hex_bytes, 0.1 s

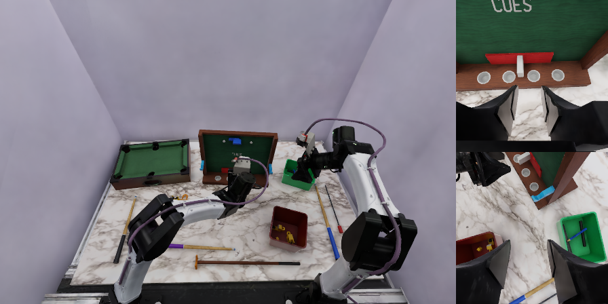R 264 617 483, -66 62 42, 53 0 85, 57. L 56 734 532, 10 33 94, 99 -2 -10, 33. Camera 840, 1 73 68, 100 -1 0

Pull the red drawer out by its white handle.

8008008008008008005977DC7FD81B7FD7DA801A0C
